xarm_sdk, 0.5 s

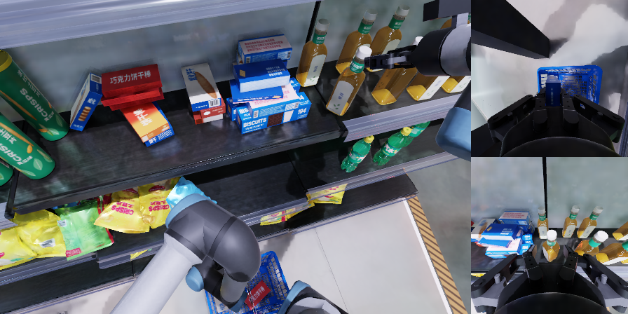R 518 -443 1284, 76 0 -65, 0 -100 0, 61. L 274 31 351, -47 12 -88, 88 4 -46, 25. Camera 159 -6 1631, 51 -15 -85, -28 -96 0
right.set_servo_cartesian([518.5, -442.8, 1284.0, 180.0, -49.8, -0.2])
right.set_gripper_position(613)
left.set_servo_cartesian([273.6, 31.3, 351.0, -152.1, -7.0, 88.6])
left.set_gripper_position(254)

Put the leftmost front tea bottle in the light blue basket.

right.set_servo_cartesian([560.1, -449.2, 1244.8, 179.9, -49.8, -0.2])
right.set_gripper_position(616)
left.set_servo_cartesian([255.8, 25.6, 255.8, -152.1, -7.0, 88.3])
left.set_gripper_position(252)
